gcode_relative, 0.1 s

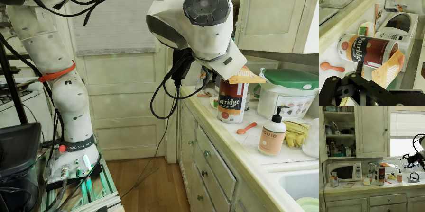R 452 -267 295, 69 57 -44, 31 32 89, 88. Camera 9 -688 396, 44 82 -37, 88 -48 -2

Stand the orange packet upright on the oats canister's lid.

G91 G1 X2.8 Y-8.9 Z1.2 A1.7 B-1.3 C-0.8 S88.0
